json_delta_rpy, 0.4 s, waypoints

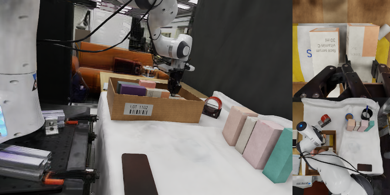R 633 413 73, -2 -2 -100, 1 100 -2, 35. Camera 183 -450 347, 31 90 -31, 95 -27 19

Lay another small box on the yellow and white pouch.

{"arm": {"position": {"x": 5.2, "y": 6.1, "z": 0.2}, "rotation": {"roll": 0.7, "pitch": -0.9, "yaw": 1.2}, "grip": 0.00}}
